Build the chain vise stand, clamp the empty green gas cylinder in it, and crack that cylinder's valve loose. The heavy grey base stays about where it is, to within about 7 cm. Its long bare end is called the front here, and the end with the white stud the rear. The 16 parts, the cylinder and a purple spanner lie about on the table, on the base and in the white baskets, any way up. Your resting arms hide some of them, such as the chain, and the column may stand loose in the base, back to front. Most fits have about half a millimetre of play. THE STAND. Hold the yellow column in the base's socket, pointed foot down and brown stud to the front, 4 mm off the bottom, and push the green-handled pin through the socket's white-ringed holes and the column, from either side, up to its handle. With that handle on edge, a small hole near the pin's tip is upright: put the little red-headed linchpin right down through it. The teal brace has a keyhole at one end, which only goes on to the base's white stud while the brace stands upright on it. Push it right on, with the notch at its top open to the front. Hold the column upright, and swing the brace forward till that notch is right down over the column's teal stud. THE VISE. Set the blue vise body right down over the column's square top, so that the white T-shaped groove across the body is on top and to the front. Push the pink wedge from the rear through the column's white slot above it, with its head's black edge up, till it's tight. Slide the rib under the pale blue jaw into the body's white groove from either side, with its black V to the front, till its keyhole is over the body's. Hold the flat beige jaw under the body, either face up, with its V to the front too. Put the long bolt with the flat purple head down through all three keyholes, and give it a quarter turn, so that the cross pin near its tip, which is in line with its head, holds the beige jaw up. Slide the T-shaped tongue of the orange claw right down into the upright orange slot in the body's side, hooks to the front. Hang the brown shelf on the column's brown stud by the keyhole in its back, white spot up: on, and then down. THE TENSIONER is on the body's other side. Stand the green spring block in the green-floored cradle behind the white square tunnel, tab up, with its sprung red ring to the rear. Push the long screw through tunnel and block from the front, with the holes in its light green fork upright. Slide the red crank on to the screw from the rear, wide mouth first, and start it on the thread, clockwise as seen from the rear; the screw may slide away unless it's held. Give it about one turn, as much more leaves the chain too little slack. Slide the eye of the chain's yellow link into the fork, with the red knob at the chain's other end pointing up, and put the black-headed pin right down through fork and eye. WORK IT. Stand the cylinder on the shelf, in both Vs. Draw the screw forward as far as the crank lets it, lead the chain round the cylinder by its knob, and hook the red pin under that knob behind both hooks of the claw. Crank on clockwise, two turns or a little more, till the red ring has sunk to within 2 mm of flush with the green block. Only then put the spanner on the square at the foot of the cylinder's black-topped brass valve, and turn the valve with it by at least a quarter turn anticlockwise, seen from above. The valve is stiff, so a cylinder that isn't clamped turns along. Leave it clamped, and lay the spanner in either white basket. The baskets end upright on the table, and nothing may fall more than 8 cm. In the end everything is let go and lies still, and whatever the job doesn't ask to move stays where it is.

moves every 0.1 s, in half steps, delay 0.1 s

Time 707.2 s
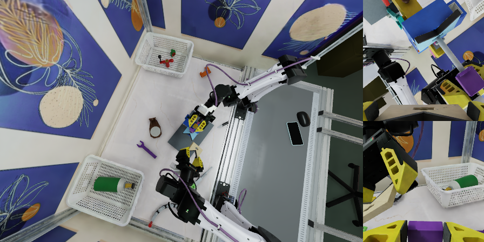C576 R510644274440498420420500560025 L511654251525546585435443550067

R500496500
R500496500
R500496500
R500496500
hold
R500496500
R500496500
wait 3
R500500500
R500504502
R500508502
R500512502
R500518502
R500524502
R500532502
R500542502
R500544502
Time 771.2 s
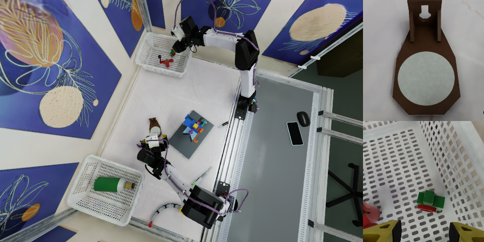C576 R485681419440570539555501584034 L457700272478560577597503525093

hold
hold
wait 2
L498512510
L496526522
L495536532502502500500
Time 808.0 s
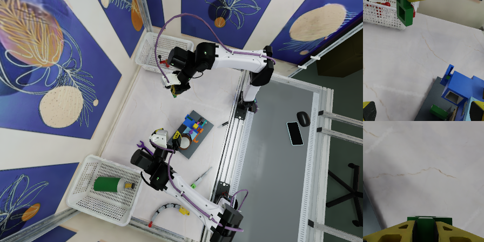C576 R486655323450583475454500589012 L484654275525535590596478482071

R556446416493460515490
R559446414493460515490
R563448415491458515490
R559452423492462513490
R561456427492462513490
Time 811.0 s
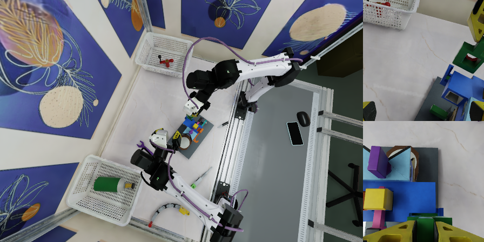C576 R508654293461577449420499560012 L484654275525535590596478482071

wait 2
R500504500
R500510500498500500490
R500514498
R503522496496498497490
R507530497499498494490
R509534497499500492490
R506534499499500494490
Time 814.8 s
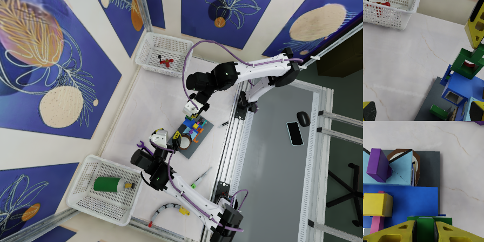C576 R508656292460575447419499559012 L484654275525535590596478482071

R507512509
R506512511
R506512511
R506512511
R506512511
R506512511
R505500509503502494490
R505488507503502494490
R506486511503502494490
R508484513503502494490
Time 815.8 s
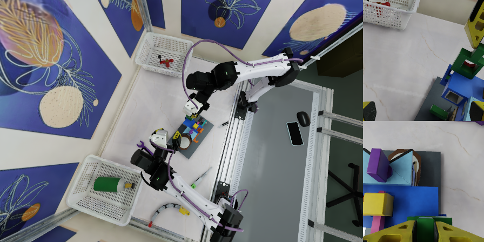C576 R508656292461575446419501559012 L484654275525535590596478482071

R504488513
R500492512
R498492510
R498492510
R498492510
R498492510
R499492508
R499492508
R499492508
R499492506
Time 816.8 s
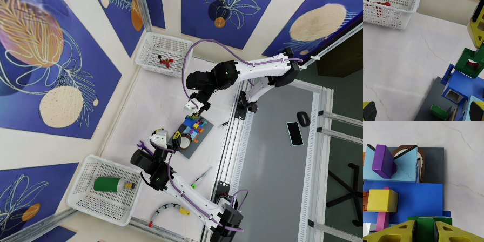C576 R510656293463576447419502559012 L484654275525535590596478482071

R495492505
R493492503
R491492503501500506490
R489494502501500506490
R489494502501500506490
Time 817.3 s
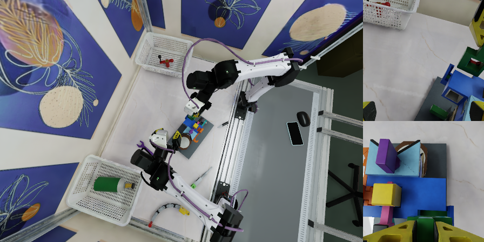C576 R511656293465577447419504559012 L484654275525535590596478482071

R490494500
R490494500
R492494501
R492494501
R492494501
R492494501
R492494499
R494494499
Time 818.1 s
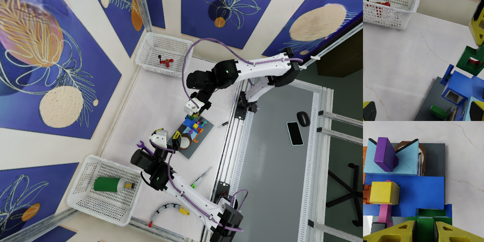C576 R510656294464578448419503559012 L484654275525535590596478482071

R494494497
R496496497
R498496498
R500496498
R500498498
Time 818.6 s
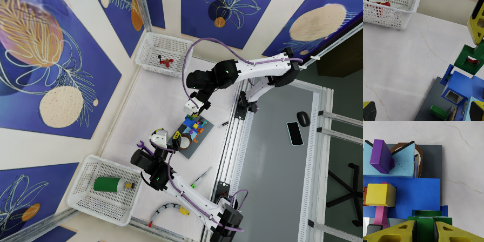C576 R510656294463577448420501559012 L484654275525535590596478482071

hold
R500500498
R500504500498502502490
R498506500
R500510502500504502490
R504516501
R507520497
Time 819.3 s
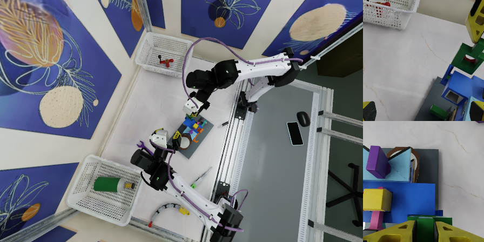C576 R508655294461576448420499559012 L484654275525535590596478482071

R509518495
R507516493
R509516497
R511516498
R513516496499502494490
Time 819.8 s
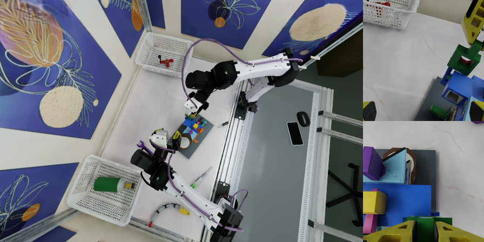C576 R507656294459575448420498560012 L484654275525535590596478482071

R513516496499502494490
R513516496499502494490
R515516496499502494490
R515514496501502494490
R517514497501502494490
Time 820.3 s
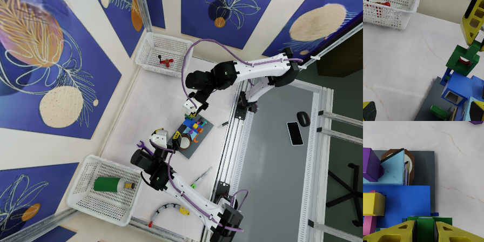C576 R506656294458575448421498561012 L484654275525535590596478482071

R514514498501500492490
R514514500501500492490
R514514500501500492490
R512514500501500492490
R510502502501498492490
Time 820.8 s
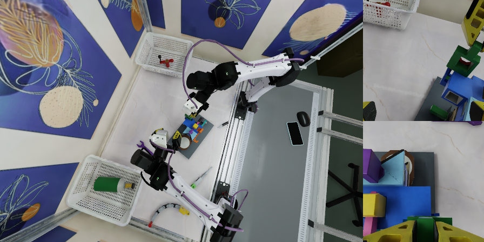C576 R507656293457574448421498562012 L484654275525535590596478482071

R504490501502496490490
R506488503501494492490
R503488505501494494490
R499486508
R492478509499496506490
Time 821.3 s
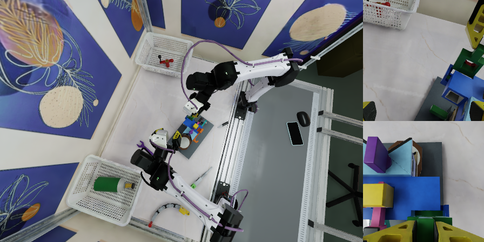C576 R510658294463578449421503561012 L484654275525535590596478482071

R489478508497496508490
R491480507497496508490
R491484505497496508490
R491488505497496508490
R491492505497496508490
R489496504497496508490
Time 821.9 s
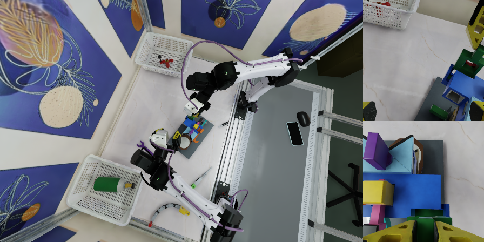C576 R510658294464578449420503561012 L484654275525535590596478482071

R489492502497496508490
R489488502497496508490
R491488503497496508490
R491488503497496508490
R491488503497496508490
R491488503497496508490
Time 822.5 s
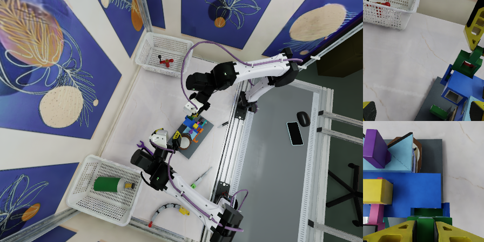C576 R510659294464578450420502560011 L484654275525535590596478482071

R492488501497498506490
R492488501497498506490
R492488501497498506490
R492490501
R492490499
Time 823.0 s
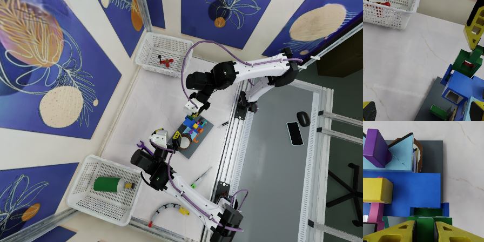C576 R510659294464578448419502559012 L484654275525535590596478482071

R494492497
R492492499
R494492499
R494492499
R494492499
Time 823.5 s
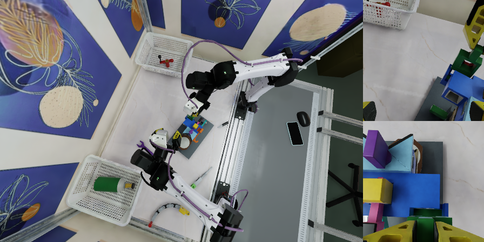C576 R510659294464577448419502559012 L484654275525535590596478482071

R496494499
R496494499
R498494500
R498494500
R498496500
R498496500
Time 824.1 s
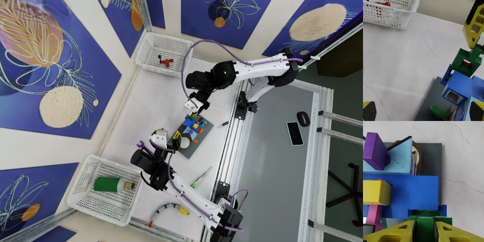C576 R509658294463577448419501559012 L484654275525535590596478482071

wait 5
R500500498
R501500494500502500490
R501502492
R499502492500504502490
R500502490
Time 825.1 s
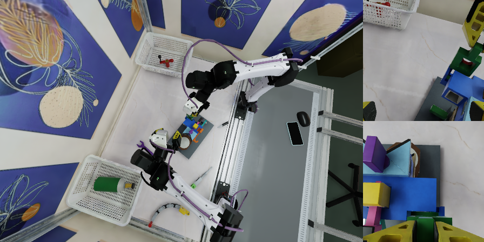C576 R508657294462576447419501559012 L484654275525535590596478482071

R502504488
R505508493502506498490
R505508497502506498490
R504508499
R504506499
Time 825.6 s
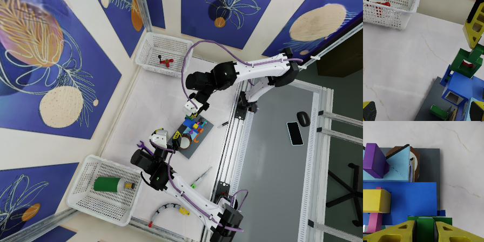C576 R508657293461576447420500560012 L484654275525535590596478482071

R504506499
R504506499
R504504499
R504502501
R502502500
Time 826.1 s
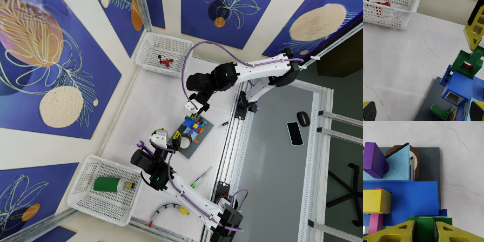C576 R508658293460576449421500561012 L484654275525535590596478482071

hold
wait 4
R502502498500498500490
hold
R500500498500496500490
R500500498
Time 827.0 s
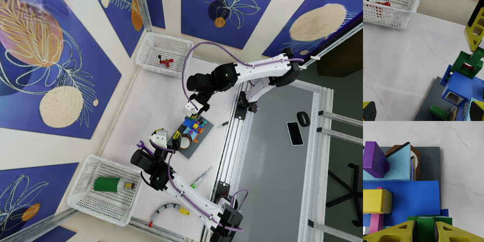C576 R509658293461576449421500561012 L484654275525535590596478482071

R501500496
R501500496500494500490
R501500496500494500490
R501500494500492500490
R501500494500492500490
R501500492500494498490
R501500492498494498490
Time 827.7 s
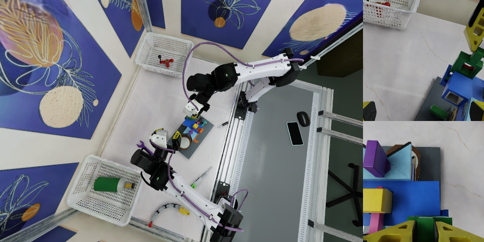C576 R509658292461576448420499559012 L484654275525535590596478482071

R501500492498494498490
R499504494
R499508494
R499512494
R499516496
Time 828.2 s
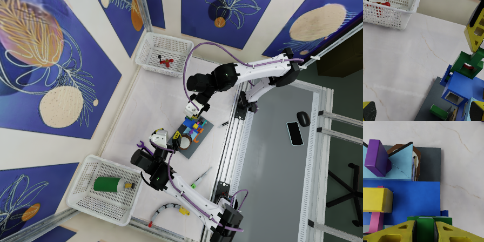C576 R509658292461576448419498558012 L484654275525535590596478482071

R499522496
R499526496
R498532498497500495490
R498534498
R498534498
R498530500
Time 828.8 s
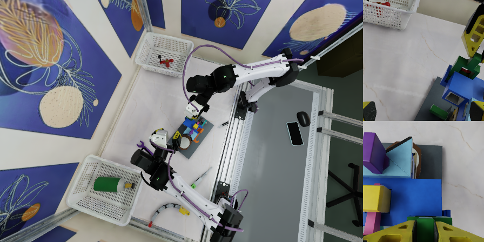C576 R509661292462576448418498558012 L484654275525535590596478482071

R498530500
R498528500
R500522500
R500516500
R500512500
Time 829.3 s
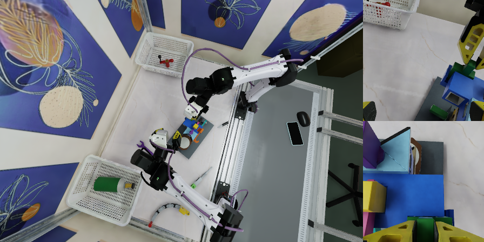C576 R509665292462576448418498558012 L484654275525535590596478482071

R500510500
R500510500
R500510500
R500508500
R500504498
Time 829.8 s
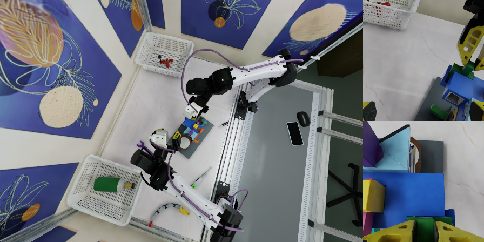C576 R509665292462576448418499558012 L484654275525535590596478482071

R500504498
hold
hold
hold
hold
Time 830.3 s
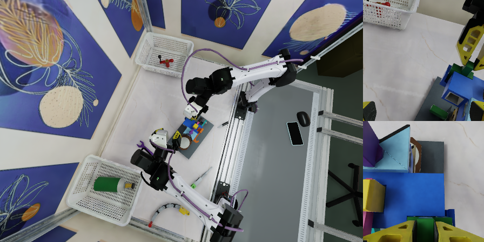C576 R509665292462576447418499558012 L484654275525535590596478482071

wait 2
R500502498500502498514
R500502498500502498507
R500502500500502498505
R500504502
R499504504
R499504504
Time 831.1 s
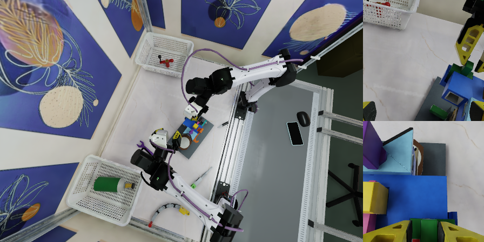C576 R509665292462575446418500557018 L484654275525535590596478482071

R499504504
R500492510 L494504499499494494500
R499478516504500501500 L488508496498488488500
R501462518 L481512493496480477500
R503444521 L473510490495474471500
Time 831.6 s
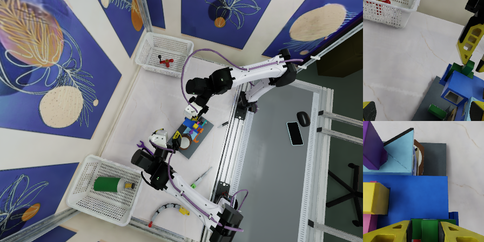C576 R509665292463575446418501558018 L484656275525535590595473485071

R512432500501500504500 L462504486495466469500
R523430485502502502500 L455500480497462467500
R533438461500504502500 L457496481497462469485
R538434443499506504500 L458486483500464474485
R535434445499508506500 L462480486501468482492
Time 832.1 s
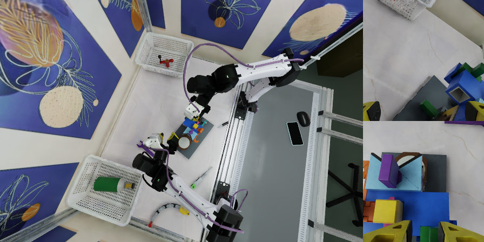C576 R510656287462574445418500557018 L480662272519535592586449502061

R529436446496512510525 L464480486501470482500
R523442445496516512525 L464482484501470484500
R521448436494516513514 L462484482501468482500
R505452458493514515500 L468482485502474490500
R497460459491516517500 L468480487504474490500
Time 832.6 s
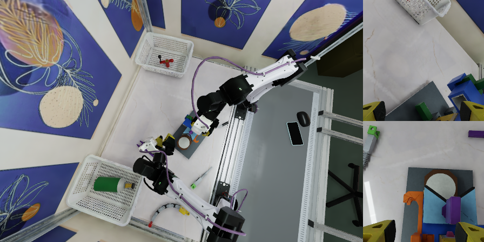C576 R518652271464574444417502556043 L477664270512534593574435514057

R495468455491516519500 L468478487504474490500
R498476437491514519500 L468480483504472487500
R500476451491510517500 L470478485503476492500
R491480454489512516500 L468478483506476491500
R488492449490514515500 L468478483506474491500
